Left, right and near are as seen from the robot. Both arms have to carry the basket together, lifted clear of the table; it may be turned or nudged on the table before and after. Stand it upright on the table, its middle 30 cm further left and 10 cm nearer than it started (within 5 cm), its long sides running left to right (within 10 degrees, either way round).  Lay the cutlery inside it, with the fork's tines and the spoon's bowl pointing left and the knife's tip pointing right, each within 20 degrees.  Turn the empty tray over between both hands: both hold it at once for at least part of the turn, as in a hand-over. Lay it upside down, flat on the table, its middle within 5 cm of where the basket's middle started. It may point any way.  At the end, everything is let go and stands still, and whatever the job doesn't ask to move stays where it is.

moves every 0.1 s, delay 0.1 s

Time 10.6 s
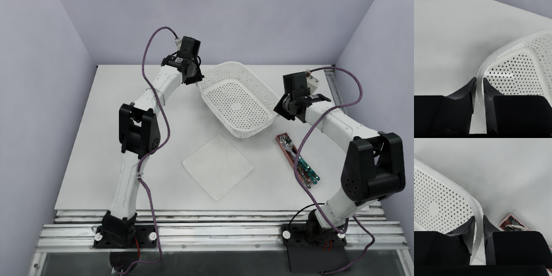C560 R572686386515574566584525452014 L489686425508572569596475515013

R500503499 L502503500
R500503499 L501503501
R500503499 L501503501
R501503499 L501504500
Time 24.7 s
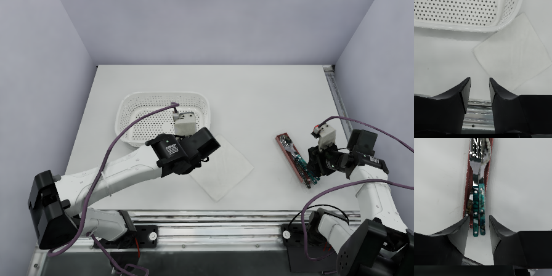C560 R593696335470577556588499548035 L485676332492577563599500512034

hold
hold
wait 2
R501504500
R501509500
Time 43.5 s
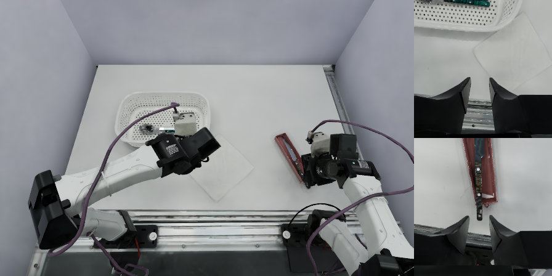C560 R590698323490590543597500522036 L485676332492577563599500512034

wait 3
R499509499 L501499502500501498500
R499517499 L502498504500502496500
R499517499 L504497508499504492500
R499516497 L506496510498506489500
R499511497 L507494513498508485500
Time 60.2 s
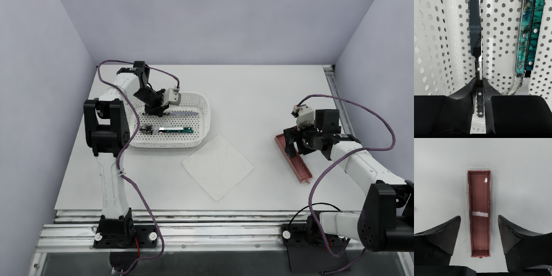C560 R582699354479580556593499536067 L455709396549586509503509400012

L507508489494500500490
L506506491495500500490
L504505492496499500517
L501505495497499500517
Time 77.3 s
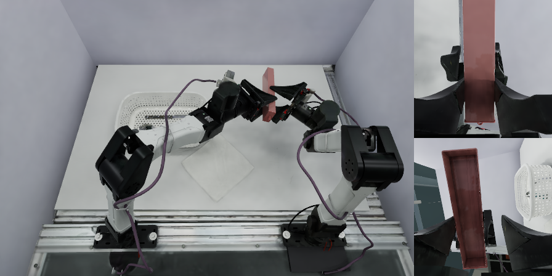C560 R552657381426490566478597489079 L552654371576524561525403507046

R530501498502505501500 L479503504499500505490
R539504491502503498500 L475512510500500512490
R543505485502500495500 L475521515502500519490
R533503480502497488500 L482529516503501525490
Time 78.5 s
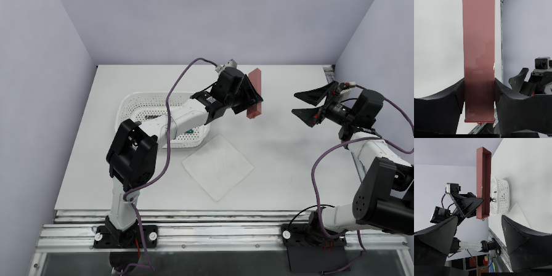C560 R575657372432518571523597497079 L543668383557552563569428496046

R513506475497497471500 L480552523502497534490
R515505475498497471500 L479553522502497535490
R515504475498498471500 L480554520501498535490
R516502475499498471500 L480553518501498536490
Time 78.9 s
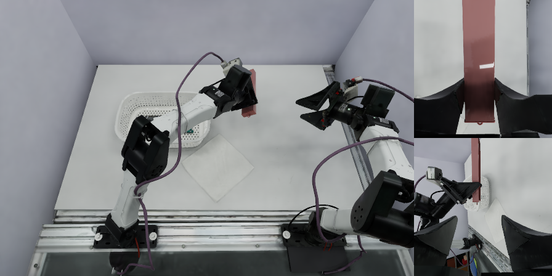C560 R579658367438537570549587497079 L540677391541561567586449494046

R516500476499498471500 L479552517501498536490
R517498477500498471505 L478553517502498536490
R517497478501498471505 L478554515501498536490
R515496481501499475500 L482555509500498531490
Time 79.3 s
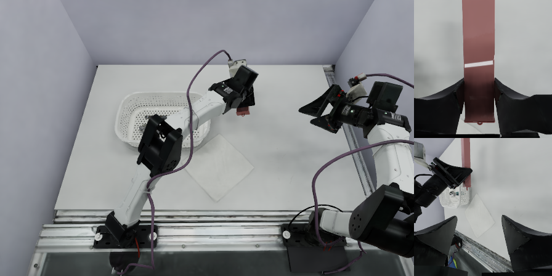C560 R583659362450553569571570498082 L536687399523567571596473494046

R511496484501499479500 L485553503499498525490
R509494489501499484500 L486549498499499520490
R505494493501499490500 L489535497499499515490
R501492496501498495500 L491531497499499511490
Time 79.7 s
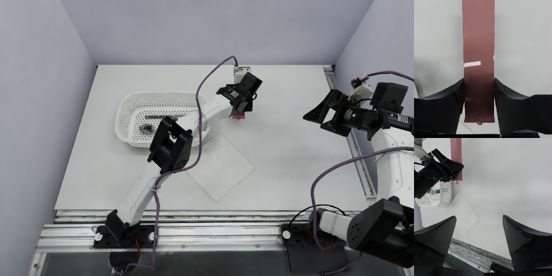C560 R588660357462562569584554497084 L533697401511569572599492493046

R498491498501498498500 L494533497499498508490
R496489499 L495536496498498507490
R496488501 L495536495497498507490
R496489501503498500500 L496535495497499507490
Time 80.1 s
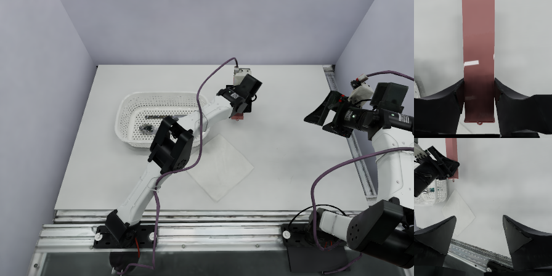C560 R589660356464564568586551497084 L532699402509568573600494493046

R496490501 L496535495498499507490
R496494500 L496536495498499506490
R496496500 L495537494498498506490
R497497500 L496534495498498506490
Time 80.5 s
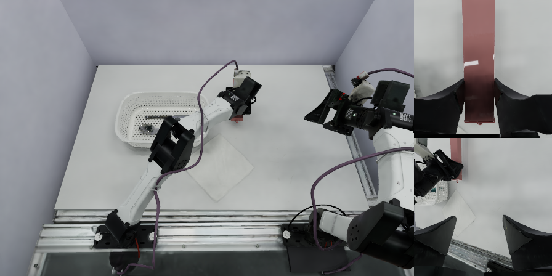C560 R588659357464563569586551499084 L532703402509569572600495493046

R498498500 L497529495498498506490
R499498500 L497526496498498506490
L496525495498498506490
L496523495498498506490
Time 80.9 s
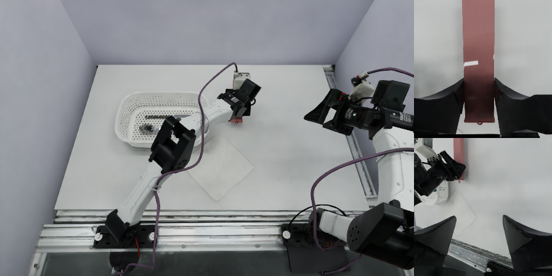C560 R588658357463563569586551500084 L532705402508569572600495493046

L497522495498498505519
L497522495498499505519
L497520495498499505518
L498515496498499504500
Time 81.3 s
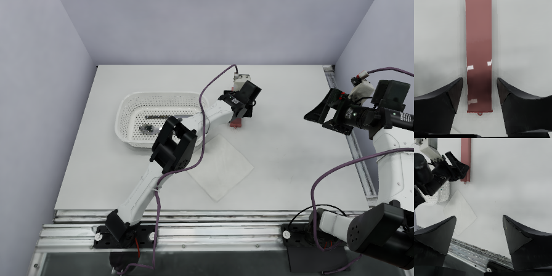C560 R587658357463562569586551500084 L532707401506569572600497494063

L498508497
L498502499
L498497500
L499495500
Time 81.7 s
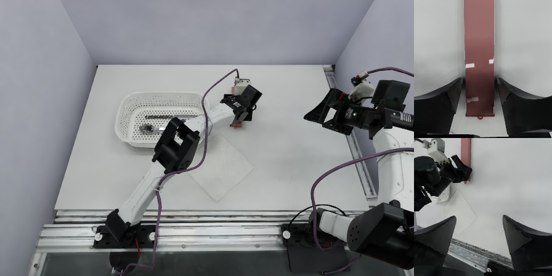C560 R587658357463562569586551500084 L532712400504570571600501494064

L499495500
L500495501
L500495501
L501495502
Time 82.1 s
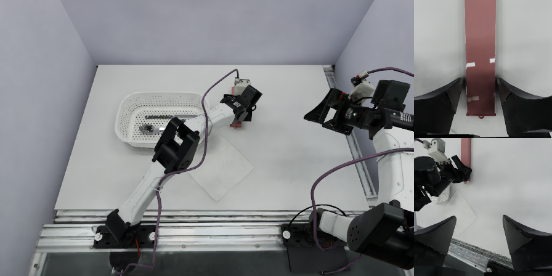C560 R587658357463562569586551500084 L531712400503571571600501494064

L501496501
L500496501
L500498501
hold
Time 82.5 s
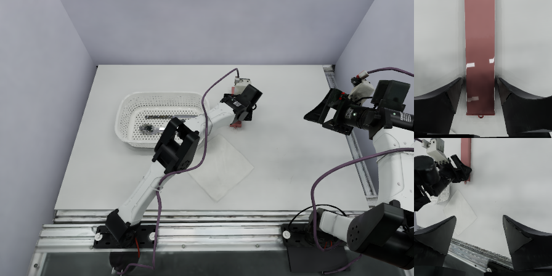C560 R587658357463562569586551500084 L531711400503570571600501494064

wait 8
L500485500
L500471499
L498452496
L496436494
L488431484501500499509
L481428476500500499508
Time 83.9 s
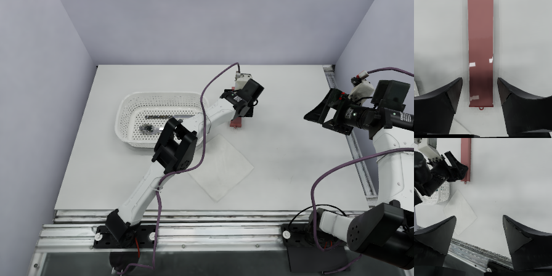C560 R587658357463562569586551500084 L531703400503571571600501494065

L475430469500500499513
L474436465500500500508
L476452466499500501511
L479465468498501502506
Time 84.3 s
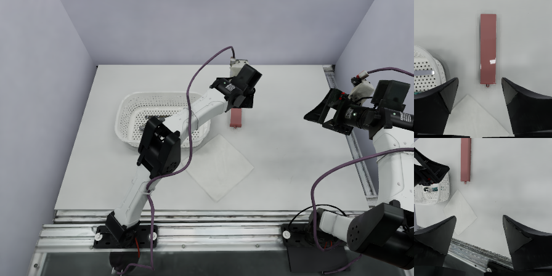C560 R587658357463562569586551500084 L525680393505569573600498495080

L486484477497501503500
L490497484497500504500
L494503491497500503500
L496506492497500503500
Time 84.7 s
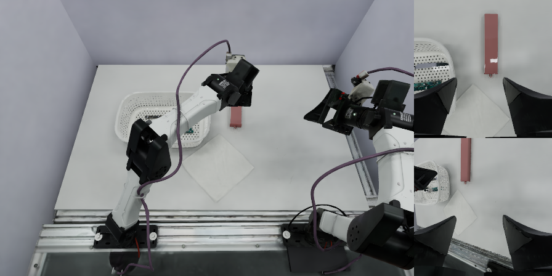C560 R587658357463562569586551500084 L521672388505569573600498494084

L497505493498500503500
L497504494
L498503495
L498502497
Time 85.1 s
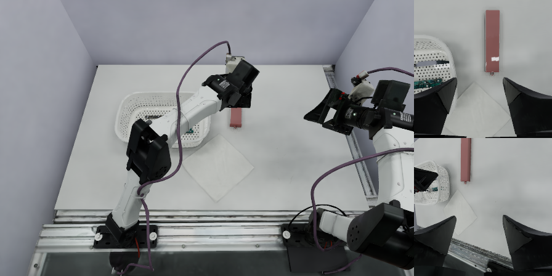C560 R587658357463562569586551500084 L521673387504570571600500494084

L498499499
L499498500
L499498501
L499498501
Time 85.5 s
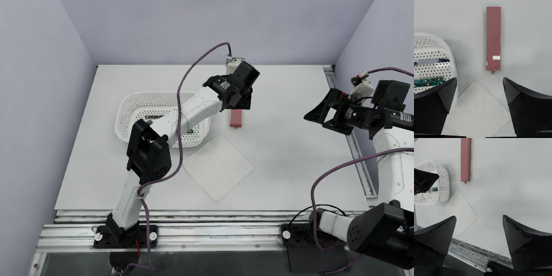C560 R587658357463562569586551500084 L521674386504571571600501494084

hold
hold
hold
hold
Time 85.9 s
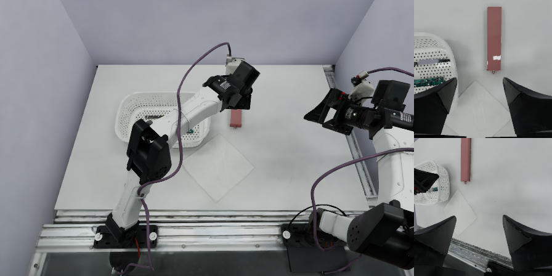C560 R587658357463562569586551500084 L520674386503571571600501494084

hold
hold
L501498500
L501498500
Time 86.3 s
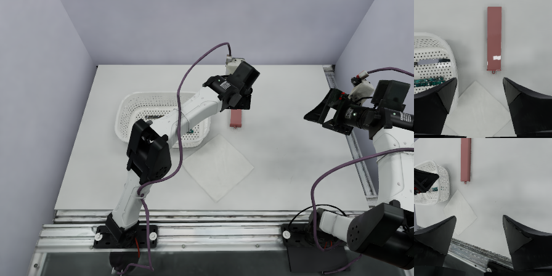C560 R587658357463562569586551500084 L520674386503571571600501494084

hold
hold
hold
hold
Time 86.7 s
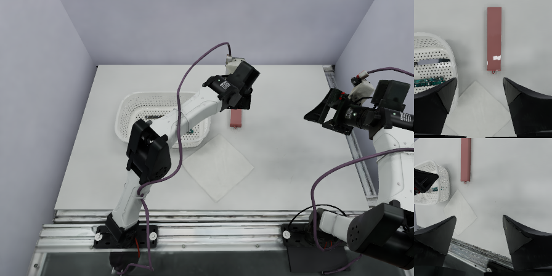C560 R587658357463562569586551500084 L520673386503570571600501494084

done
